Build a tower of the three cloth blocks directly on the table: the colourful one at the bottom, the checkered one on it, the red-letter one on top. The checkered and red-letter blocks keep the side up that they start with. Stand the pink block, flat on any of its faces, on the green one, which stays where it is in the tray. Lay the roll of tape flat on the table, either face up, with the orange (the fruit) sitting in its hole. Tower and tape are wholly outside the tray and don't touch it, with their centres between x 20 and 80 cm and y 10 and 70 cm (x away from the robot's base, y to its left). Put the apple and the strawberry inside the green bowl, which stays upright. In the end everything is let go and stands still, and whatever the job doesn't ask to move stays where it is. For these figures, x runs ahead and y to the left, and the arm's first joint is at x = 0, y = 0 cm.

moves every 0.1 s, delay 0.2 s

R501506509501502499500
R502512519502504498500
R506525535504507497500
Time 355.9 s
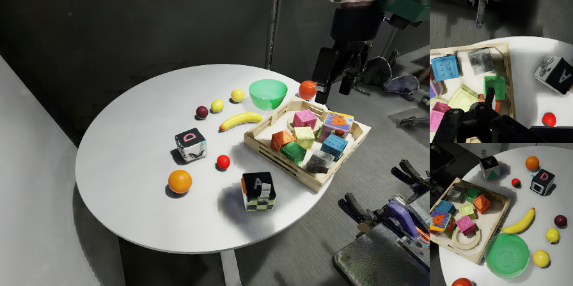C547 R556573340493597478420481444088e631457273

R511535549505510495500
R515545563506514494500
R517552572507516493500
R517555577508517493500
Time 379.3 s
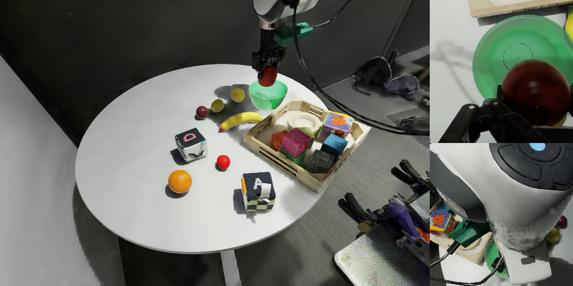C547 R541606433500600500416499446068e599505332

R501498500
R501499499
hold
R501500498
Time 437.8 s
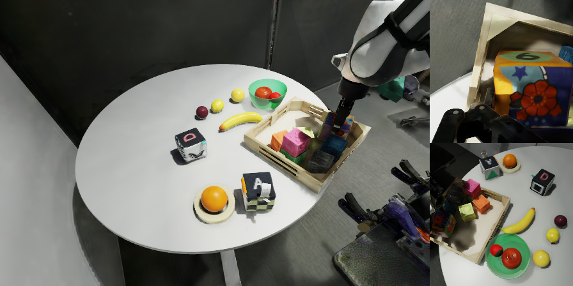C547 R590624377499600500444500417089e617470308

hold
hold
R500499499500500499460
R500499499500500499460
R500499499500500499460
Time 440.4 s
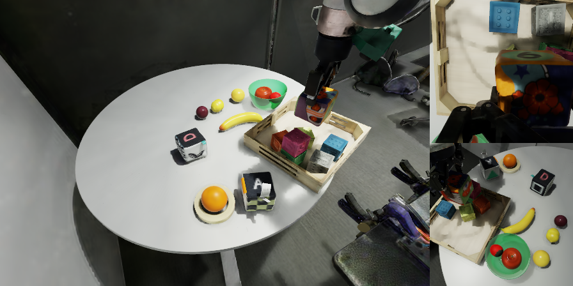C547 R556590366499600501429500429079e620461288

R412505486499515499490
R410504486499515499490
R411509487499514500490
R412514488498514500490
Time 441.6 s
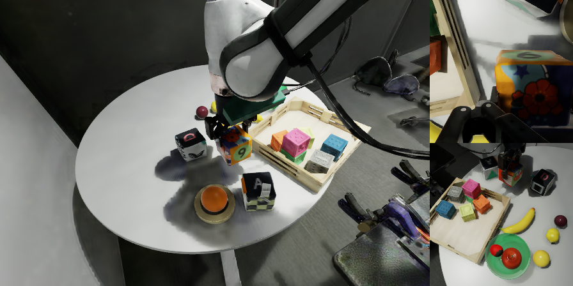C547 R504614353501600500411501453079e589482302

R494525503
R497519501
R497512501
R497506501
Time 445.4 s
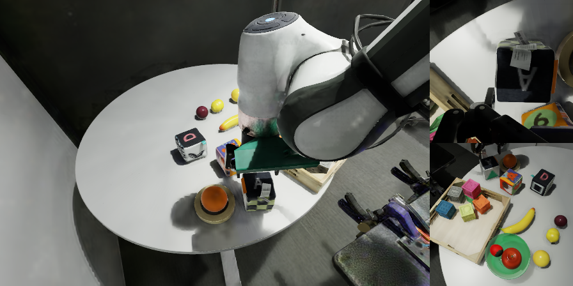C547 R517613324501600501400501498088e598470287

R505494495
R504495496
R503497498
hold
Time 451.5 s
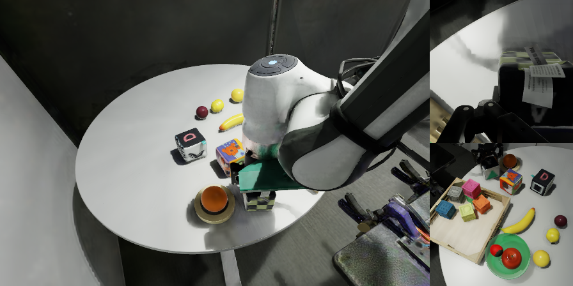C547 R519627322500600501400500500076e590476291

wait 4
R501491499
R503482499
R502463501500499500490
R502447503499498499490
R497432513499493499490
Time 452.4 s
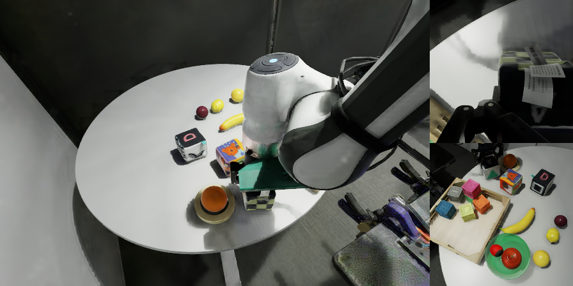C547 R518625323499600501400499500076e592474289

R493423522499488499490
R484433541499481499490
R477449555498476499490
R473473561498474499490
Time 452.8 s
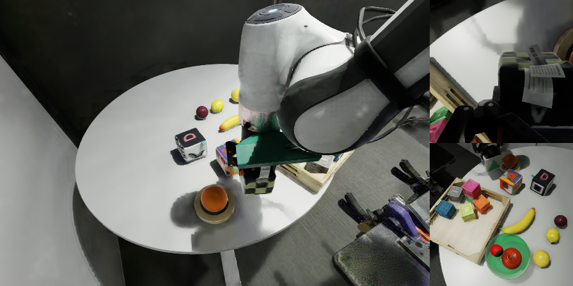C547 R516605328500600502400500491076e599469287

R470493561498474499490
R470508553497476498490
R471516545497479498490
R475520533497484498490
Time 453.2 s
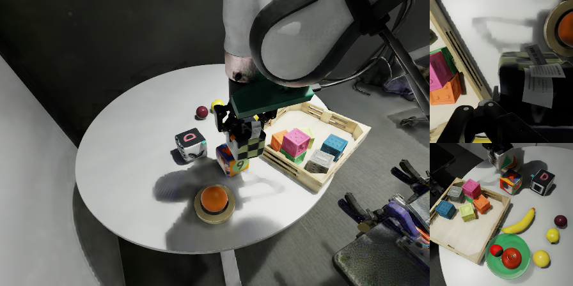C547 R510595345499600503405500468076e600470291

R480520523497488499490
R485515513498492499490
R489510507498494499490
R491505503498496499490
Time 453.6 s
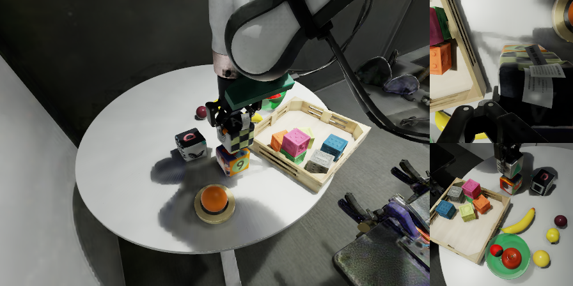C547 R505600353499600502410500457076e594475296

R493502502498496499490
R494502502498497499490
R495502502497497499490
R496503502498498500490
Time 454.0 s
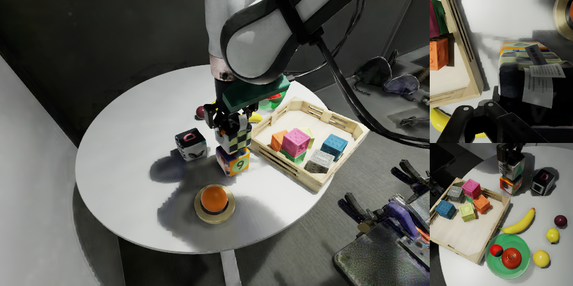C547 R504600353500600502411501455076e593476297

R497504503
R498503501
hold
R499500498
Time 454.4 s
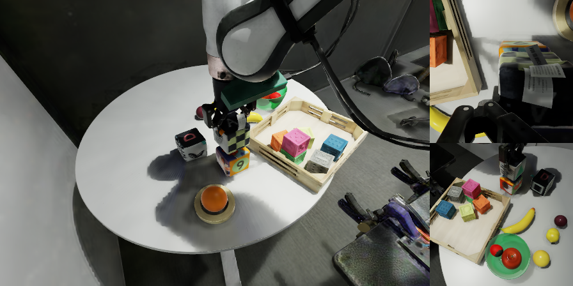C547 R503601354500600501412500453076e592477299

R500498498
R501498499
R501498499
R502499499
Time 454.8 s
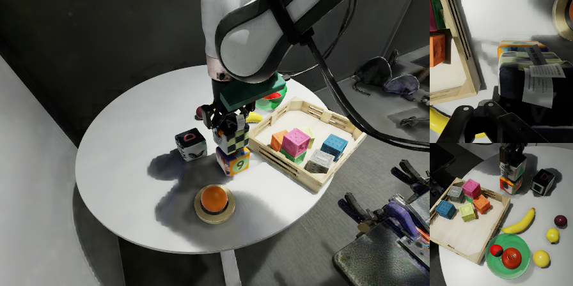C547 R503601354500600500411500453076e592478299

R502499499
R502499499
R502499499
R502499499
R502499499
R501499499
R501499499
R501499499
R501499499
R502499499
R502499499
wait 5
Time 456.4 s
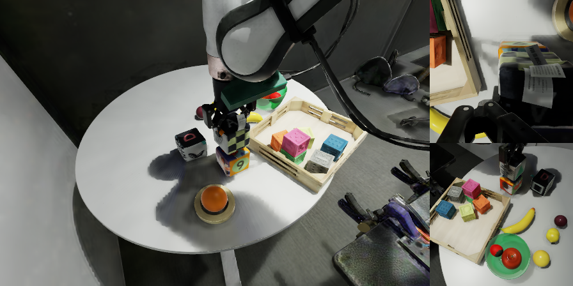C547 R503601354500600500411500454076e592477299

hold
R497506502
R494512504
R494517504
R494521504
R495521503
R497519502
R496515502
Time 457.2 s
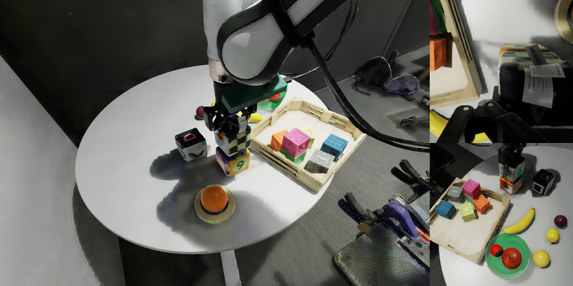C547 R504604353501600500411501454076e592478299

R496510502
R494507503
R494506503
R494506503
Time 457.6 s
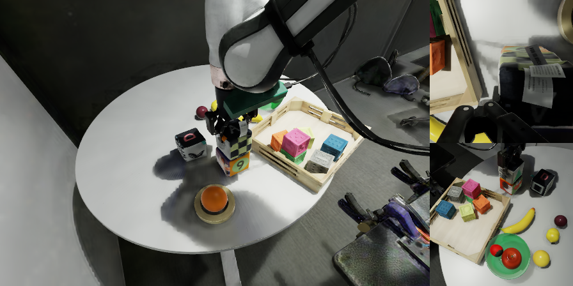C547 R505606353501600499411501454076e591479300

R494506503
R495506503
R496505502
R497503502
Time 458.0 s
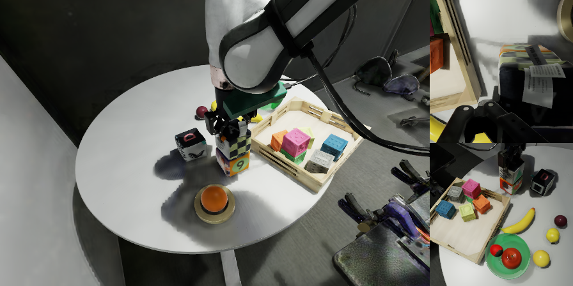C547 R504607354500600500411500454076e591479300

R497501501
R498501501
R498501501
R499501501
hold
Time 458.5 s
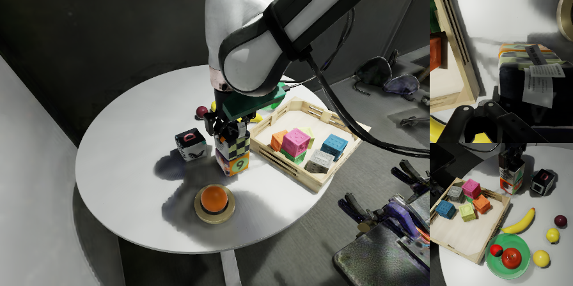C547 R503608354500600500411500454076e590480300

hold
hold
hold
R501501500500500499514
R501501500500500499513
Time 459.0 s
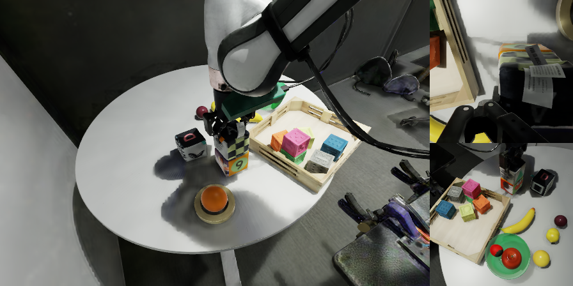C547 R503608354499600500411500453076e590480300

R501501500500500499513
R501500500500500499507
R500497500
R500495501
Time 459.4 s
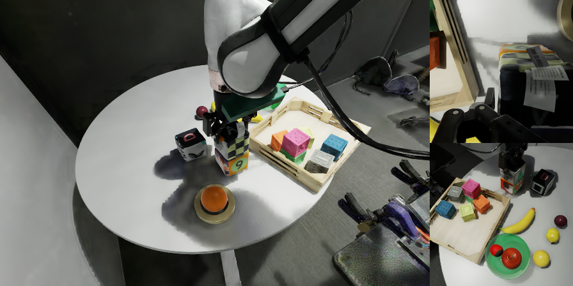C547 R503609354500600500411500454089e590480300

R501495500
R502496500
R502498499
R503498499
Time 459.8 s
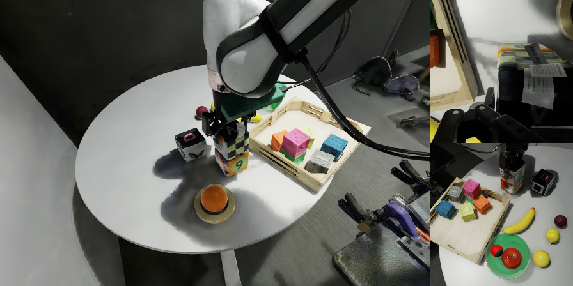C547 R503608354500600500411500453089e589481300

R502498499
R502498499
R502498499
R502498499
R502498499
R502499499
hold
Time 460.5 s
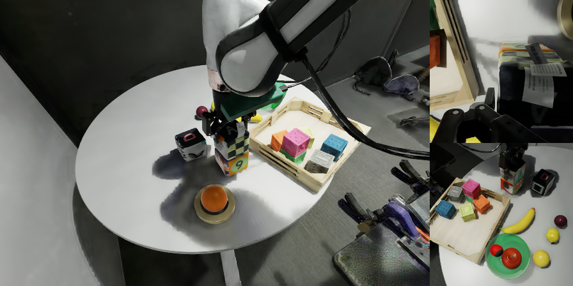C547 R503608354500600500412501453089e590480300

R502501499
R502501499
hold
hold
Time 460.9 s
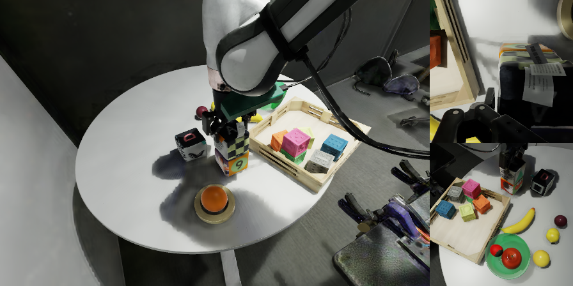C547 R503608354501600500412501453089e590480300

hold
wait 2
R500491500
R501482499
R497465500
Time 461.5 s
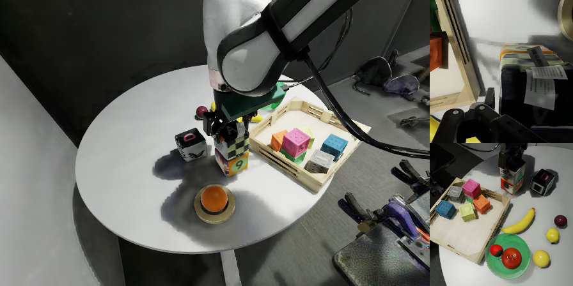C547 R503607354501600500411501453089e590479300

R494451502
R472456512
R450467521
R434498528
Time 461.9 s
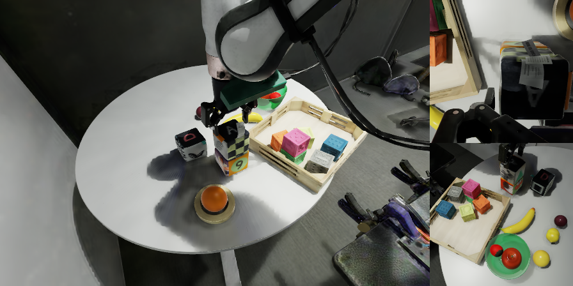C547 R502596355500600501411501454089e591478299

R426527533
R429549533
R434558532
R444555528
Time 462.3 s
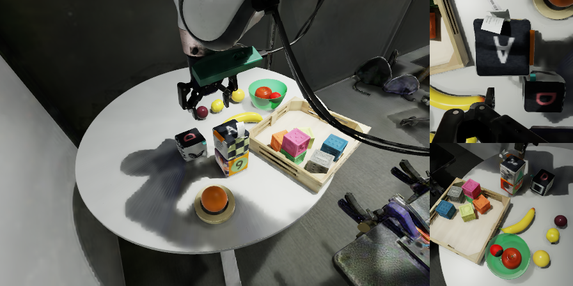C547 R486593360499600502411500453089e585486302

R452546525
R464536519
R475528513
R483519509
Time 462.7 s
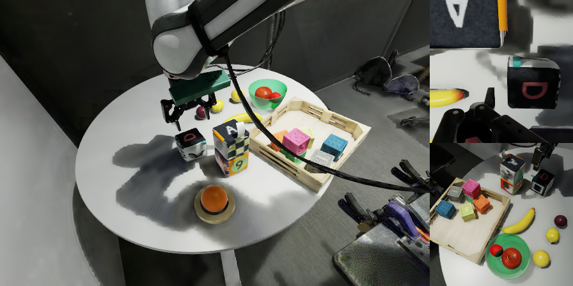C547 R474606366501600501412501453089e575503307

R489513506
R492508505
R495507504
R496507504
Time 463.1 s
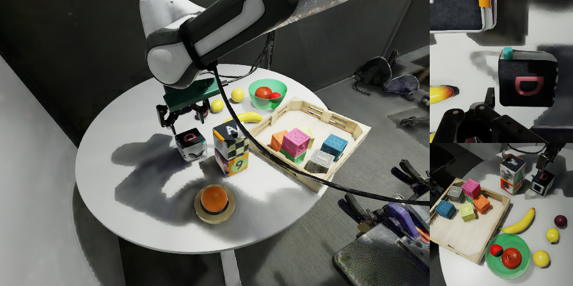C547 R471609367500600501412501453089e572510309

R496508503
R496508503
R496505503
R496502502
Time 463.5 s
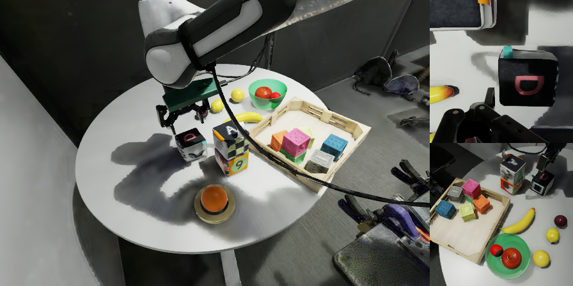C547 R471611368501600501411501454089e571512309

R498499501
R499497500
R500497499
R501498499
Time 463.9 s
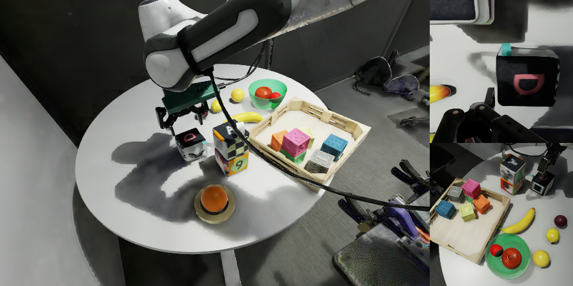C547 R470612369501600501411501454089e571515309

R501499498
R502500498
R502500499
R502500499
R502500499
R502500499
R502500498
R502500498
R501499499
hold
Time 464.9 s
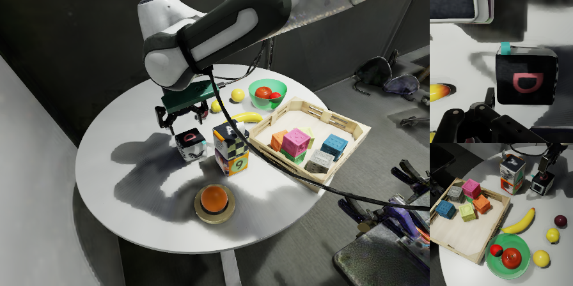C547 R470611368501600501411501454089e571515309

R500498499
R500498499
R497504501499501501500
R494511502499502501500
R494521503
R494529503500504501500
R493534504500503501500
R490535505500503502500
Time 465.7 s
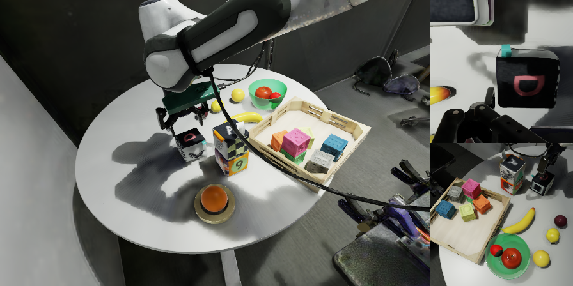C547 R471614368502600500411501454089e570516310

R489532505501503502500
R488528505501503502500
R490523504501503503500
R492520503501502503500
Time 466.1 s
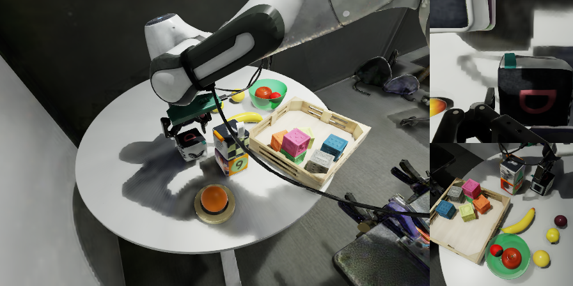C547 R472622368503600499411502455089e569520310

R492514503501502503500
R493510502501502502500
R493507502501502502500
R493506502501502502500
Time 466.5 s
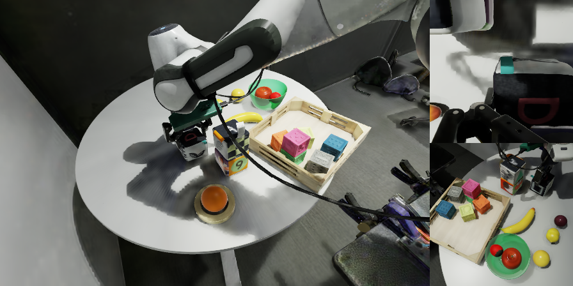C547 R471626368502600499411501455089e569522310

R493506502501502502500
R493506502501502502500
R494506502
R495505502
R496503502
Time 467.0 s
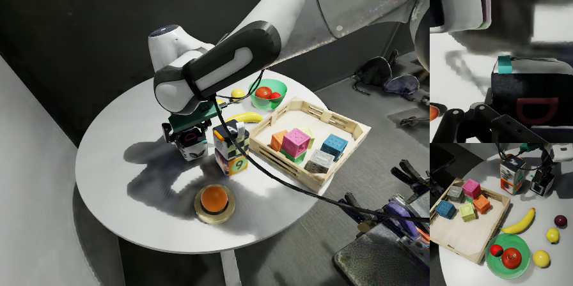C547 R470627368501600500410501456089e569522310

R497501502
R498499502
R499499501
hold
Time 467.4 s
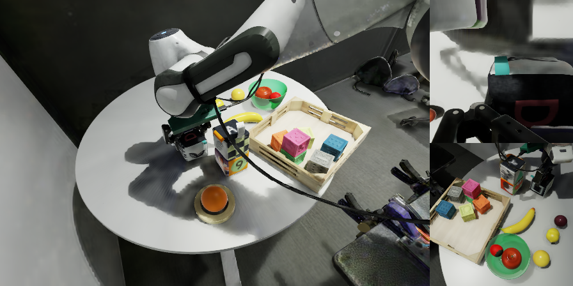C547 R470628368500600500410500456089e569524310

hold
hold
hold
R501500499500500500460
R501500499500500500460
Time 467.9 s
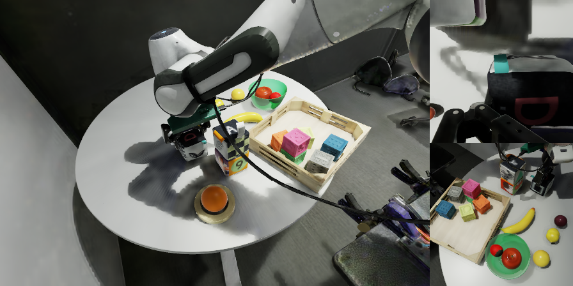C547 R469627368500600500410500456089e569524310

R501500499500500500460
R501500499500500500460
R501500499500500500460
R501500499500500500460
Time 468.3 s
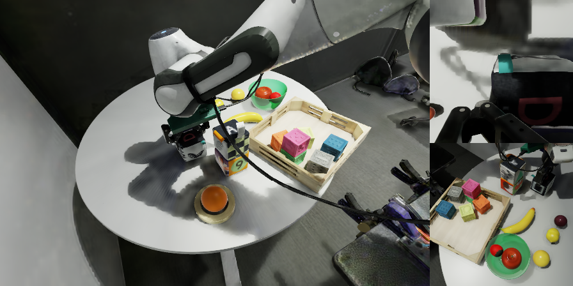C547 R469627368500600500410500456081e569524310

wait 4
R503491498
R504482497
R505464497
R504447498
R505428498
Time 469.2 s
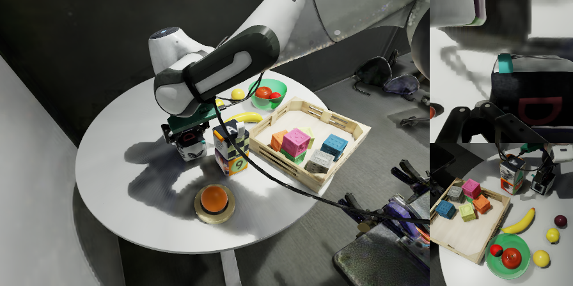C547 R469625368499600501410500456081e569521310

R508417496
R514411493498500497490
R518410491498500497490
R531417486498500497490
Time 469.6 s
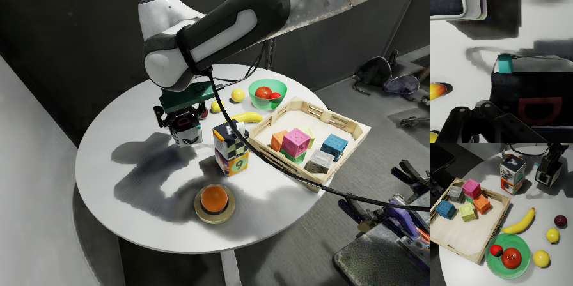C547 R468604369498600501410499456081e572511308

R542425481499499498490
R558447475498498498490
R570465469498497497490
R573484468498497498490
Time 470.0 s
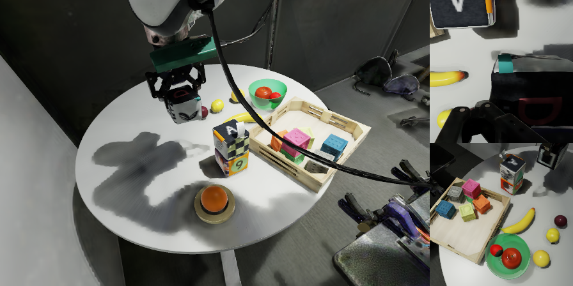C547 R474582366499600502410499457081e578496305

R572496468499496499490
R564503471499496500490
R555505474499496500490
R542505479499496501490
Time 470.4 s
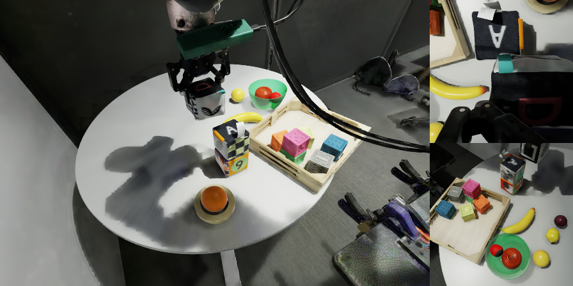C547 R492579359501600501410501456081e589480299

R530505485500496501490
R518501490500497502490
R510497495500497501490
R505494498500497501490
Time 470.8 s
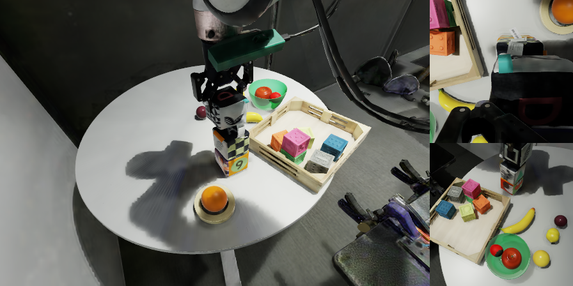C547 R502583354501600500410501456081e596473295

R502492500500497501490
R500492501500497502490
R500492501500497502490
R500493501500497501490
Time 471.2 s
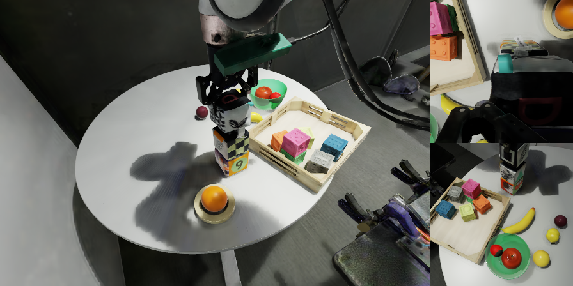C547 R503583354501600500410501455081e597472294

R500495499
R499497498
R500500498
hold
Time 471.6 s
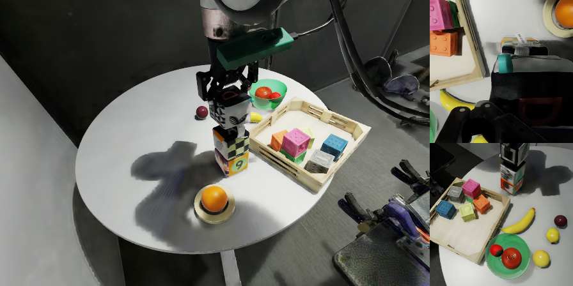C547 R503581354500600500412500453081e598472294

hold
hold
hold
hold
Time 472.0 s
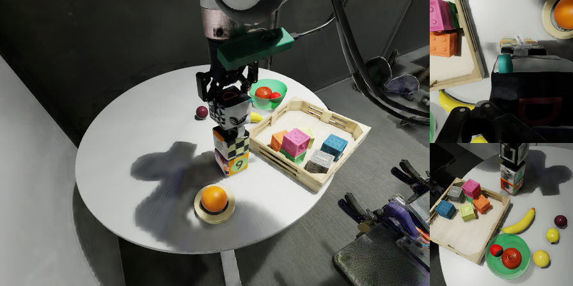C547 R503581354500600500412500453081e598472294

hold
R497506502
R495511504
R495515504
R494518504
R496517504
R497515503
R497511503
